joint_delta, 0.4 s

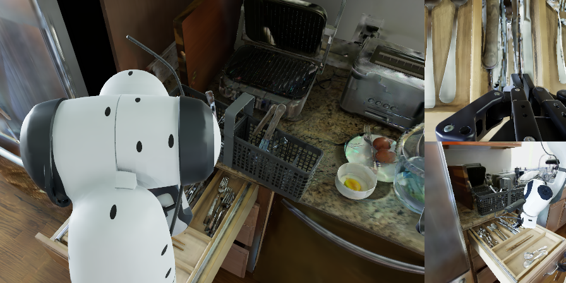R joints 17 21 3 -142 -107 155 -48, 454 133 -58, 49 -23 -84, -22 -97 14, 7. Camera -51 -112 866, 63 17 -75, 27 -96 0

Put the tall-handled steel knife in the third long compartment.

R500528501518461485539493
